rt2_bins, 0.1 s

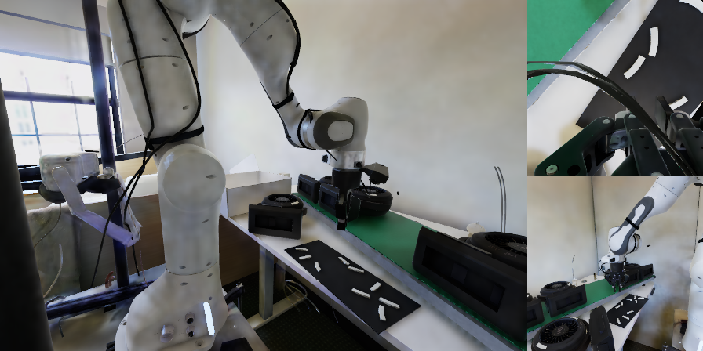R 415 -46 124, 3 1 -100, -85 -52 -3, 22. Camera -75 -438 381, 48 85 -20, 87 -49 1

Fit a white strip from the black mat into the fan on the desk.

0 128 120 117 128 128 126 191
